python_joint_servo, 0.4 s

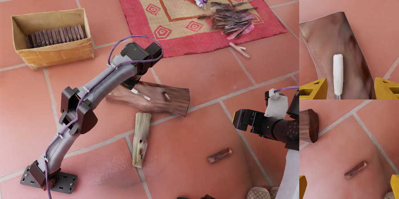R joints -13 77 98 -82 -6 -10, 280 -348 323, 50 -1 -87, -2 -100 0, 93. L joints -33 137 142 -87 -22 -107, 440 95 160, 30 26 -92, 93 -28 22, 48. Camera 1 1 865, 45 -2 -89, 18 -98 11
right.servo_j([-0.225, 1.348, 1.717, -1.433, -0.102, -0.180])
right.gripper.move(0.093)
left.servo_j([-0.568, 2.400, 2.476, -1.526, -0.389, -1.862])
left.gripper.move(0.048)

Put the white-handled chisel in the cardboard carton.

left.servo_j([-0.565, 2.411, 2.477, -1.544, -0.393, -1.862])
left.gripper.move(0.047)
